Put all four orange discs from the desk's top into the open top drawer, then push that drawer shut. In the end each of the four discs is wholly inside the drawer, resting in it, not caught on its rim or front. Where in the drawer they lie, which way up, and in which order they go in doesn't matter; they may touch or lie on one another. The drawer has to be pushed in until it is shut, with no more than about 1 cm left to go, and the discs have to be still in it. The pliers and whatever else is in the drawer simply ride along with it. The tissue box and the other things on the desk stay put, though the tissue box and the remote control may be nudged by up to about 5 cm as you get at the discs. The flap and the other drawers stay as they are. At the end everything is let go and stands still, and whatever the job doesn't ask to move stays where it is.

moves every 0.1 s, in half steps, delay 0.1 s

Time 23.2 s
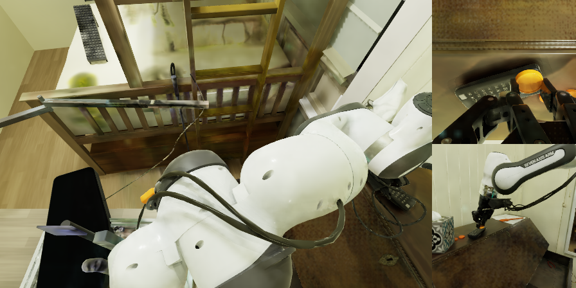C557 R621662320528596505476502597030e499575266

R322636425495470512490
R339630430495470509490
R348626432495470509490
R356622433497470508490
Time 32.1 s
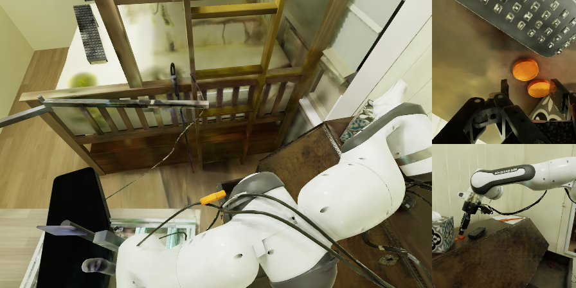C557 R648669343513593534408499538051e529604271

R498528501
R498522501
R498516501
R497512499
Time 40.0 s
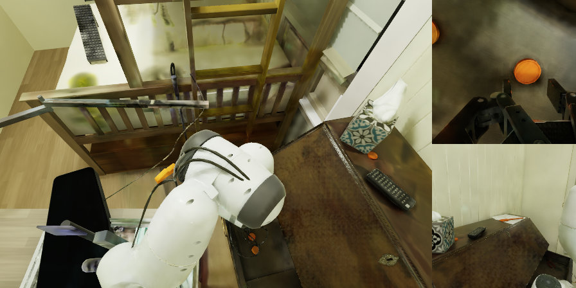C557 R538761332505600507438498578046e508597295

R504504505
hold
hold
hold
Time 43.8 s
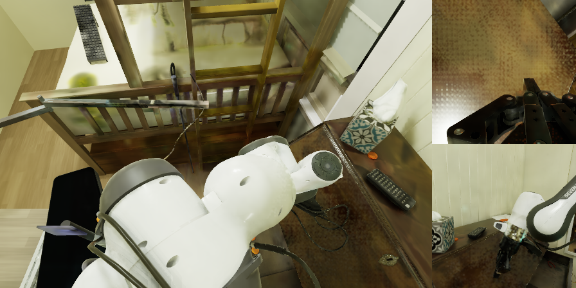C557 R584688337516592535413496549000e490569260

R637362553530460489500
R645366554533460490500
R657384552531462491500
R671400549532462493500
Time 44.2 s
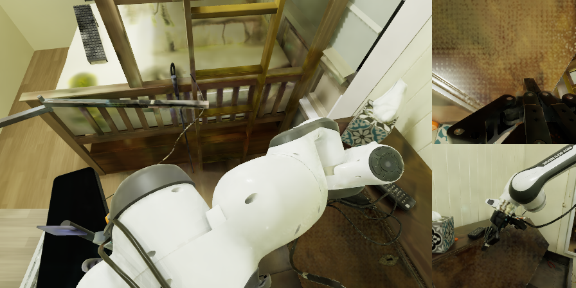C557 R600669339515588546406499534000e494570257

R685434541530466494500
R697462530529468495500
R689496532525474497500
R680518539521478498500
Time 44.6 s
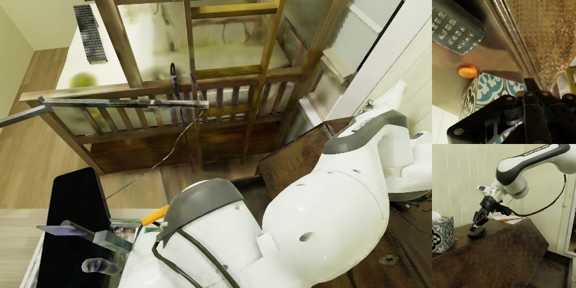C557 R623656341512582556402501520000e509578255

R643534559518484500500
R610542578513488500500
R572542583509490500500
R546536580507494501500
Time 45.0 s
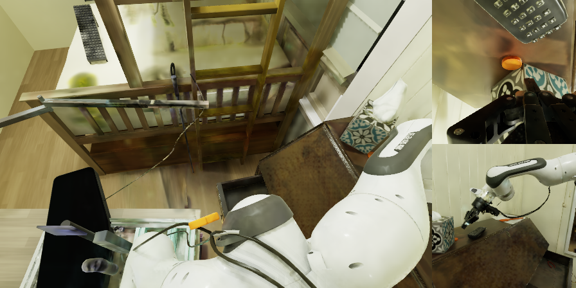C557 R642659345509578562401500514000e526594256

R529524559505496502500
R520514537
R518510522
R514508515
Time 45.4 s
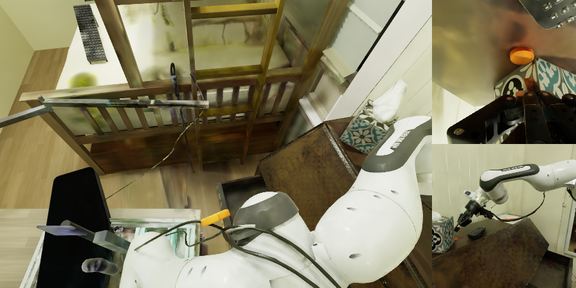C557 R644661351508577563401501512000e530600260

R512512514
R509514518
R511512517
R511504513
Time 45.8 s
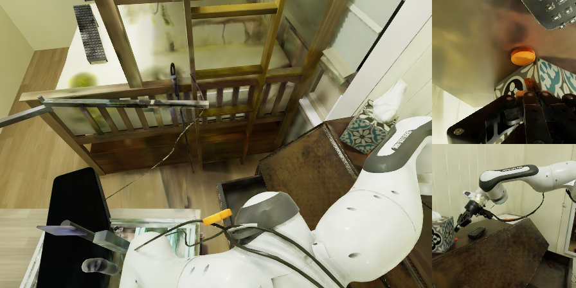C557 R645662351507577563401500512000e531601260

R510496506
R506492499
R503492496
R498494496
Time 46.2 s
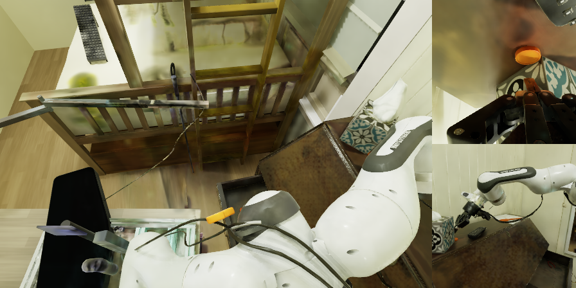C557 R646663353507576564401499512000e532604262

R497498499
R495500498
R495500498
R495500498
R495500498
R495500498
R495500498
R495502498
R495502498
R496500500
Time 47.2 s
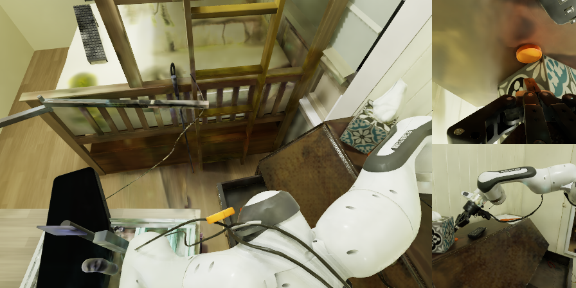C557 R646663353507576564401499512000e532604262

R497498499
R497498499
hold
R497504499
R499510498
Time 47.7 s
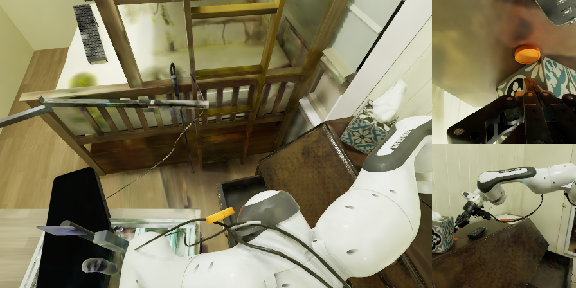C557 R646663353507577564401499512000e532604262

R501520497
R504526498
R506532499
R509534500
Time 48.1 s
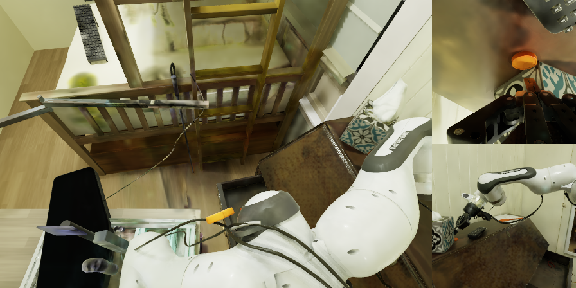C557 R645665352506577563401498512000e532603262

R510532502
R512532501
R513528503502500495500
R515526504504498494500
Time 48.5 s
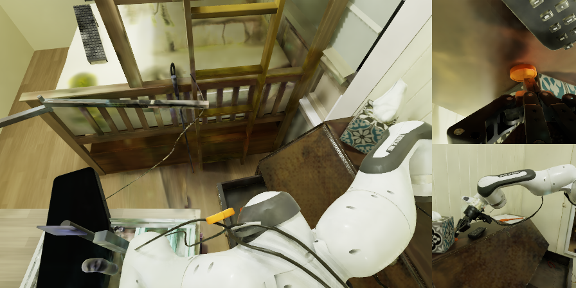C557 R644669352506578563401497513000e532604261

R515520504504498494500
R515516504504498494500
R516512505504498494500
R513512505504498494500
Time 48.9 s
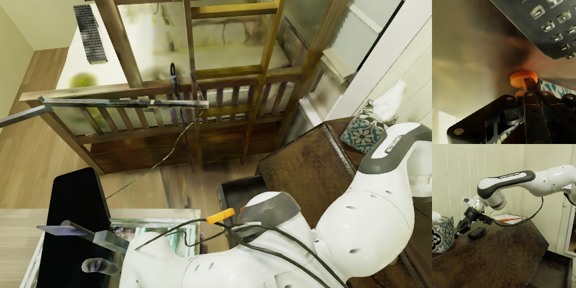C557 R644671352506578562401498513000e532604261

R513512505504498494500
R513512505505498496500
R512512505
R509512505
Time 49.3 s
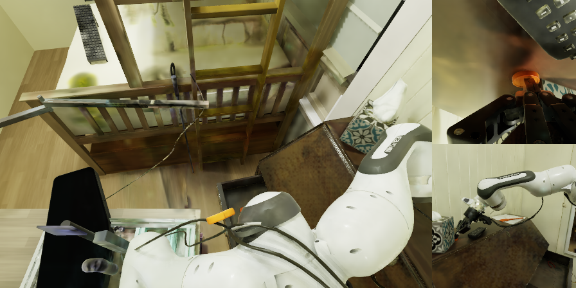C557 R645671352508577563401499513000e532604261

R508512503
R505512502
R505512502
R500522496
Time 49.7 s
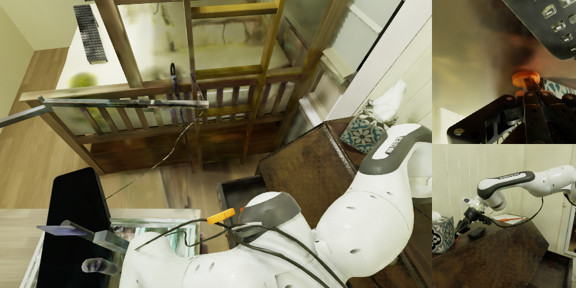C557 R645671352508577564401500512000e532604261

R493534490
R482534478
R471534463
R465534455
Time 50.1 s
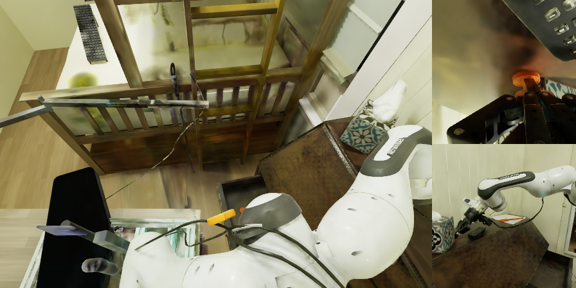C557 R646671352509574566401501513000e532603260

R458534447492498502500
R455534444491498504500
R453534445489496505500
R453534445489496505500
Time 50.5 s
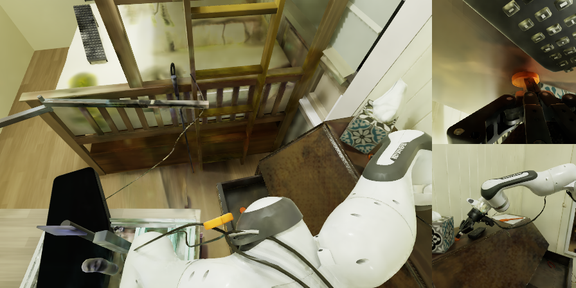C557 R644671348510574567401501513000e530600257

R452534448491496504500
R453534450491498504500
R454534451491498504500
R458534460492498506500
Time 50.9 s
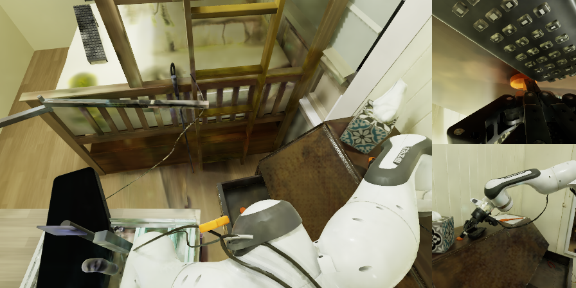C557 R642671344510574567401502513000e528597255

R463534469492496506500
R466534477492496506500
R470534479492496506500
R477504489492496506500
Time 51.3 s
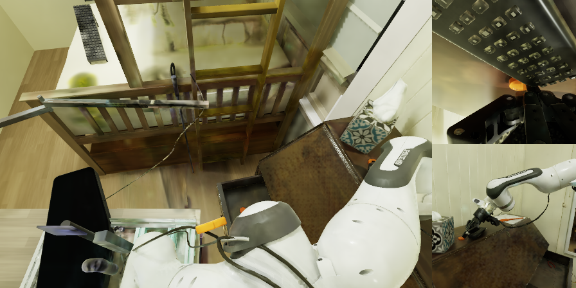C557 R641671342510574566401502513000e527595254

R486474498492496506500
R487468502479498508540
R489462505469498509540
R495456509453500510540
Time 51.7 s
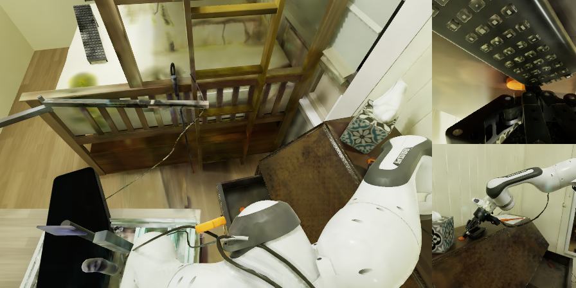C557 R639670342508578562401501511012e527595256

R498452514444502509537
R504452513448504508528
R511458513453506505518
R517474507470508503510
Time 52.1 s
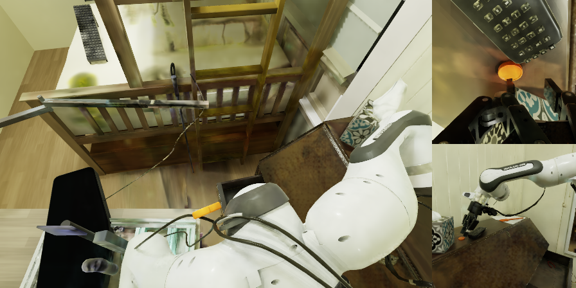C557 R637665344504590544400500509044e526596262

R521488501481508503500
R520496495490508503500
R518496491492508502500
R513492491494508501500
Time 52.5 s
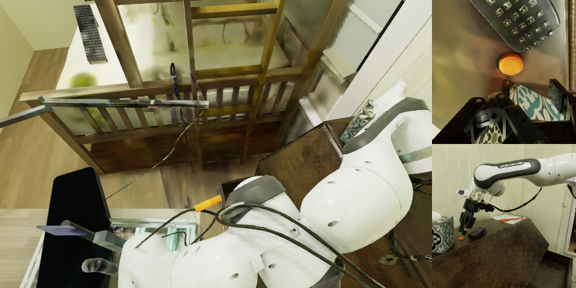C557 R638664345504593537400500509049e528599267

R509488496494506501500
R506484499496506500500
R505486502
R505490502
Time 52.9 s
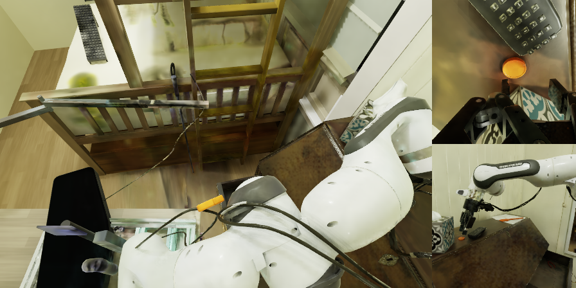C557 R639663344504594534401500512049e528601268

R504496498
hold
hold
hold
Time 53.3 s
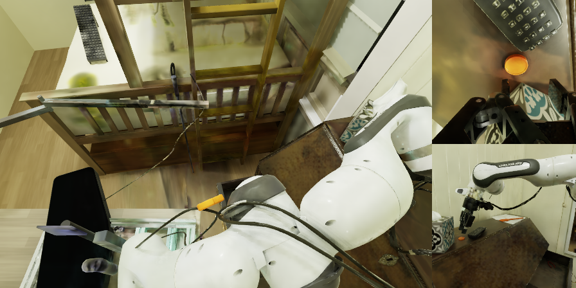C557 R640663344504594534401500513049e529601268

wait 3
R504504503506498499500
R507510505511498499500
R513516509513498500500
R518520514517498498500
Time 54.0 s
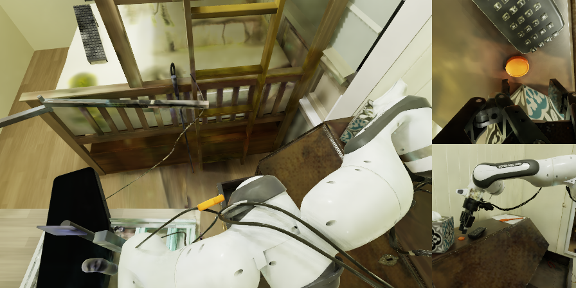C557 R640664344505594534401500513049e529602268

R513526514515496499500
R509530513513496498500
R504530512511496499500
R501528511510496497500
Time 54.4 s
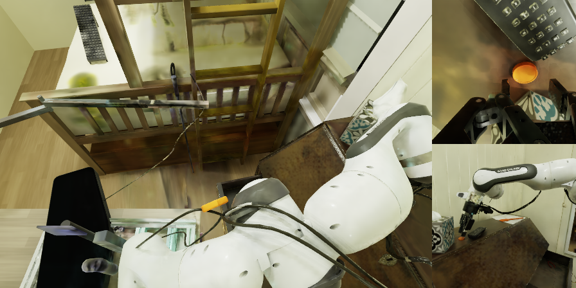C557 R642668344505593536401500514049e530603268

R498524510508496498500
R495520507508496498500
R495516507509496500500
R494512505509496500500
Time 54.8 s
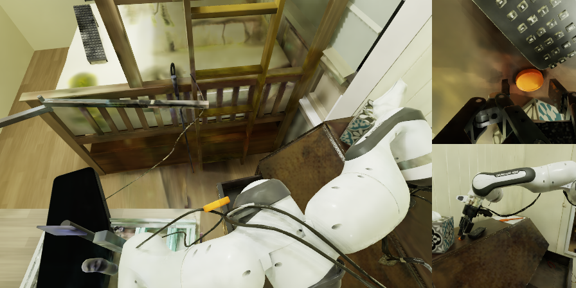C557 R643672345505593537401500514049e531605268

R494506505508496498500
R494504505508496498500
R494500505508496498500
R492500506508496498500
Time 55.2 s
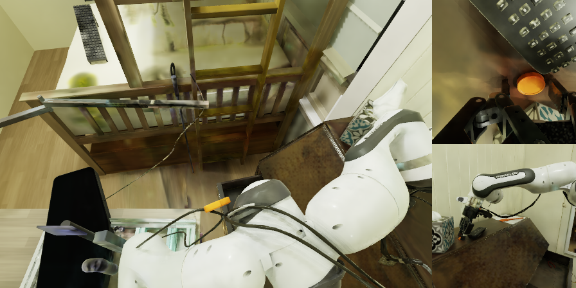C557 R643673345505593537401500514049e531605268

R492500506506496499500
R492500502504498500500
R493496499
R492496497
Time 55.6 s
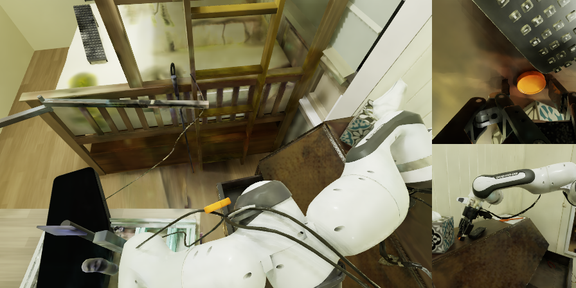C557 R643673346505592540401500512049e531605267

R493496499
R495496498
R497496499
hold
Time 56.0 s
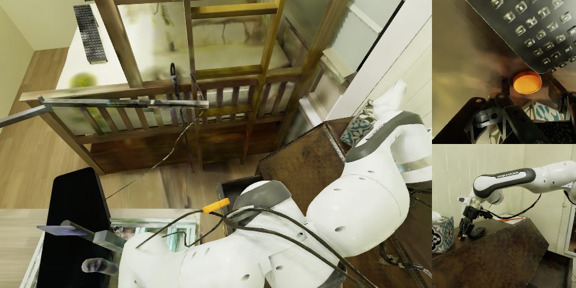C557 R642673345505591540401500512049e531603267

hold
hold
hold
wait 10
R503504501500500500460
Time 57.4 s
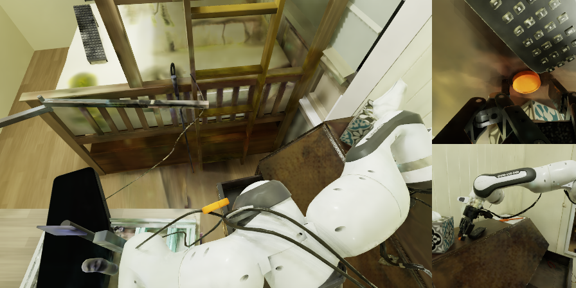C557 R642673345505592540401500512049e530603267

R503506501500500500460
R501506502500500500460
R502504504500500500464
R502504504500500500470
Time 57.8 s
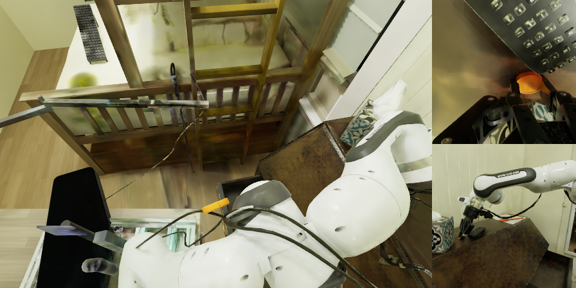C557 R642673345505592540401500512030e530603267

R502504504500500500470
R502504504500500500470
R502504504
R502504504
R502504504
R502504504
R502504504
R502504504
R501504502
R501504502
R501504502
R497482499
R495458498
R463420487498504501490
R432382475497508504490
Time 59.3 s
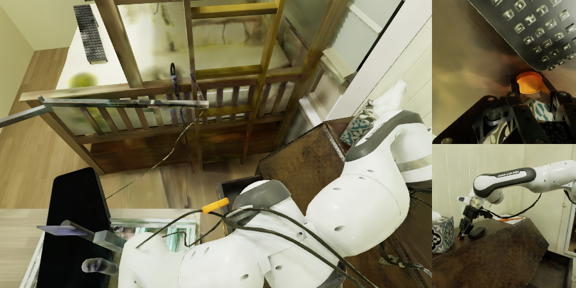C557 R642671346506591540401501512030e529601266

R380398459494514505490
R380426454492512506490
R343468439488516508490
R327524429486524507490
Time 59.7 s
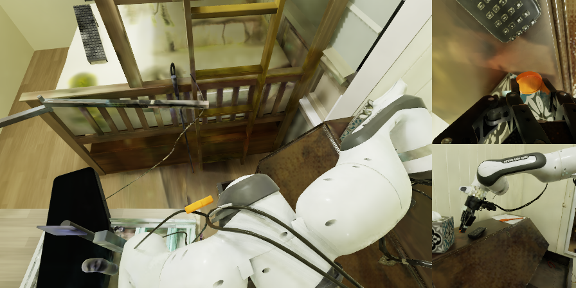C557 R631658345506592540402499517030e520589264

R309564420484530508490
R303598416482536509490
R304614414481538507490
R314624416479540508490
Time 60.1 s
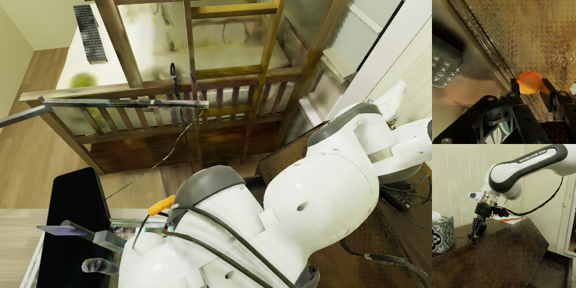C557 R609671340506594533405495532030e506577262

R321626421480542505490
R327624425480542505490
R334622426478542504490
R340620425478540504490
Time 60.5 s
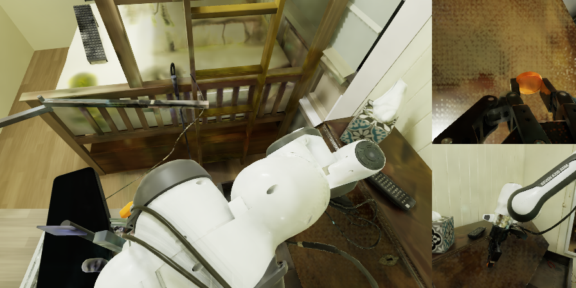C557 R586693333507597525415493552030e497572261

R345620429479538503490
R348620432481536503490
R351620433481534503490
R361626439483532502490
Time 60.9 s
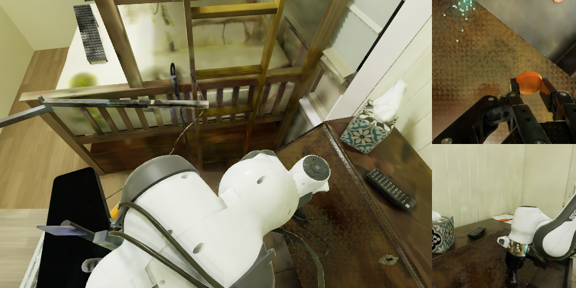C557 R567711327507599515425495566030e495572263

R369636446486528503490
R388646457490522503490
R405652464493518504490
R432646475496512502490
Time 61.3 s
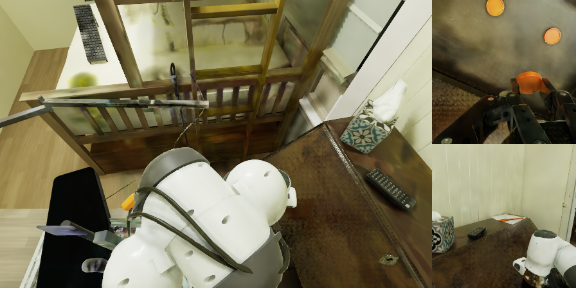C557 R548735319507600507436499577030e501577271

R452638484498506501490
R471618492
R486602498
R497576504
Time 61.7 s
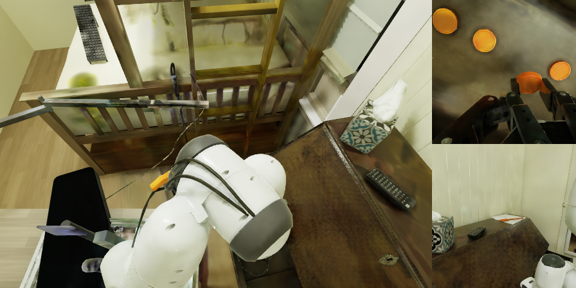C557 R542752316507600506439500579030e508587284

R500556504
R498534505
R496518506
R494508505
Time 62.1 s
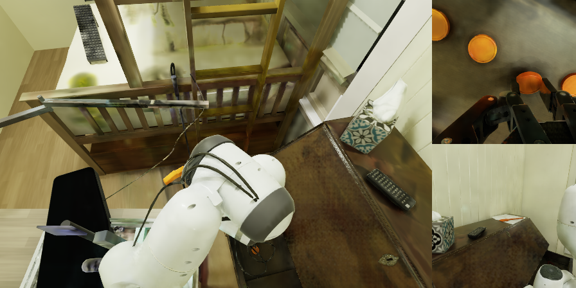C557 R543761316507600505438500579030e512596291

R492502506
R491500504
R490500503
R490498503501500502516
